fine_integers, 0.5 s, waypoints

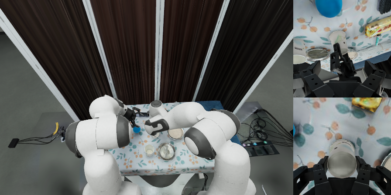R 470 49 76, 0 0 -100, 24 -97 0, 52. L 486 161 176, -6 -71 -70, 94 -28 21, 85. Camera -96 75 1107, 66 4 -75, 2 -100 -3
47011,4881,7558,-31177,-3870,-61,5162,48634,16109,17553,20207,13713,-6427,8453

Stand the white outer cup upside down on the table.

47045,4970,7516,-31263,-3767,-61,7234,49175,17443,16478,24147,12469,-4358,8490
